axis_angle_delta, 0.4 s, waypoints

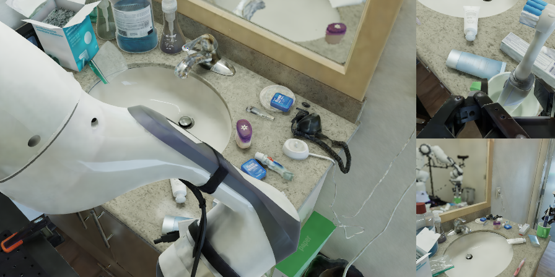R 397 -265 121, 45 55 -71, 77 -64 0, 59. Camera 132 -474 874, 44 41 -80, 68 -74 0

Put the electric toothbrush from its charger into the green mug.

position: -2.0 -2.8 3.8; rotation: -0.97 -0.25 0.03 0.1; gripper: 6.0
